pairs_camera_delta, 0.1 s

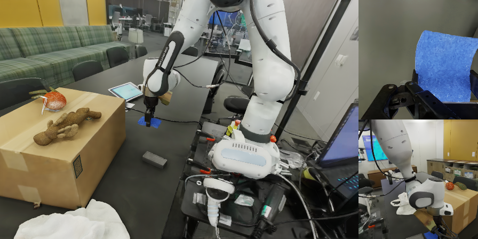R -163 16 962, -12 86 49, -8 48 -87, 65. Camera 685, 14 -84 -52

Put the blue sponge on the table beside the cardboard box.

position x=-22 y=+67 z=+51 rotation rx=+1.6 ry=-1.2 rz=+0.3 grip=-40
